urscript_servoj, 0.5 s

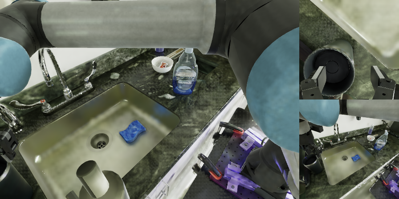R joints -142 -55 57 -97 -90 88, 511 574 213, 7 5 -100, -76 -64 -9, 57. Camera 116 489 576, 49 -53 -69, -74 -67 -1
servoj([-2.4744, -0.9527, 0.9871, -1.6860, -1.5691, 1.5416])
rq_move(83)

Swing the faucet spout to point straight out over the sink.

servoj([-2.4747, -0.9572, 0.9868, -1.6878, -1.5703, 1.5429])
